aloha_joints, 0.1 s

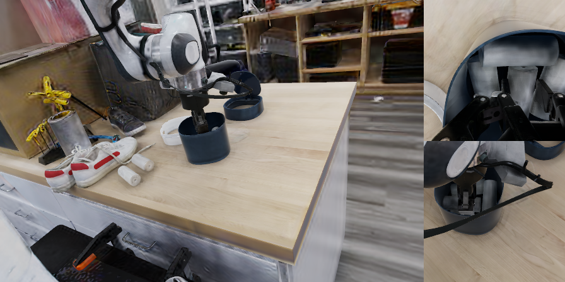R joints -12 29 15 -124 -13 148 -119, 550 39 35, -3 0 -100, -76 -65 3, 36. Camera -29 -405 423, 72 52 -47, 48 -85 -20
[-0.214, 0.500, 0.270, -2.162, -0.226, 2.588, -2.072, 0.41]

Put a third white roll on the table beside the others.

[-0.191, 0.510, 0.246, -2.169, -0.245, 2.630, -2.035, 0.41]
